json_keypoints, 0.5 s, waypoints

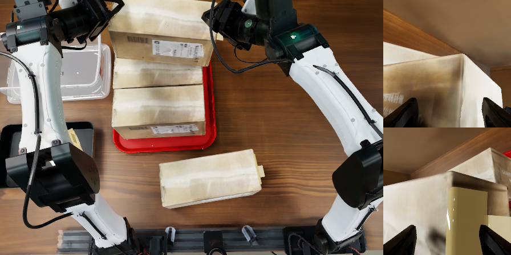R 488 13 285, 56 63 -54, -4 -63 -77, 56. L 512 240 312, 62 -60 -50, 3 -62 78, 55. Camera 34 67 920, 30 1 -95, -4 -100 -2
{"right": {"points": [420.5, -62.3, 350.2, 489.4, 36.7, 314.6, 486.5, -11.2, 256.1]}, "left": {"points": [437.4, 312.5, 371.8, 513.3, 216.9, 341.3, 511.4, 264.0, 282.4]}}

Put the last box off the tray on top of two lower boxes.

{"right": {"points": [451.5, -26.4, 334.3, 507.9, 81.9, 304.3, 513.1, 36.1, 244.2]}, "left": {"points": [424.2, 334.1, 357.5, 504.5, 240.8, 331.1, 500.9, 286.1, 270.0]}}
